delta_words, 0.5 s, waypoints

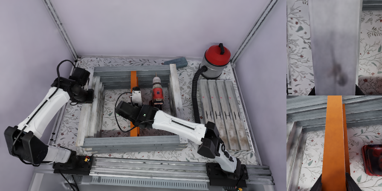R -56 773 375, -16 70 70, 98 17 6, 34. L -297 777 411, 0 96 27, 100 -1 2, 33. Camera 955, -1 87 49, 100 1 0

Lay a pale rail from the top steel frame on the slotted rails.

R right 7 down 2 away 5 cw 2 close 24 L left 27 up 2 away 2 tipaway 1 ccw 2 tipleft 15 close 24
